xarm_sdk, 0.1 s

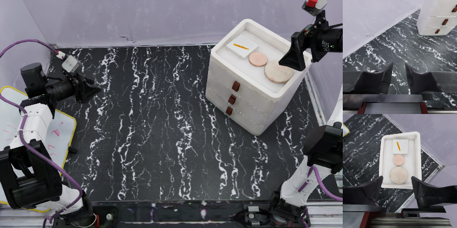R 381 -327 348, 60 59 -55, 70 -72 -1, 90. L 389 279 201, 64 -71 -27, -74 -67 2, 40. Camera -180 0 950, 51 2 -86, 0 -100 -3
right.set_servo_cartesian([380.9, -326.7, 348.1, -179.0, -56.6, 43.3])
right.set_gripper_position(838)
left.set_servo_cartesian([388.7, 278.8, 201.0, 176.0, -74.0, -43.8])
left.set_gripper_position(369)

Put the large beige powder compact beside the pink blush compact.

right.set_servo_cartesian([379.6, -327.1, 346.9, -178.6, -56.3, 42.7])
right.set_gripper_position(850)
left.set_servo_cartesian([388.5, 278.5, 201.2, 176.1, -74.1, -44.0])
left.set_gripper_position(370)
